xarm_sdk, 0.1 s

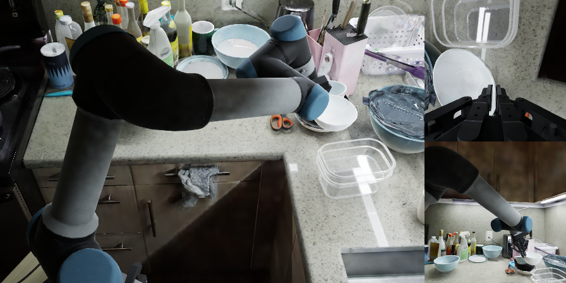R 694 -220 180, 21 -30 -93, -56 74 -36, 5. Camera -271 -400 1013, 63 32 -71, 45 -89 0
arm.set_servo_cartesian([694.5, -219.8, 179.9, -158.6, -0.6, -143.3])
arm.set_gripper_position(54)

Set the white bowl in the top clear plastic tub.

arm.set_servo_cartesian([663.1, -257.0, 199.7, -158.1, -0.4, -143.3])
arm.set_gripper_position(0)
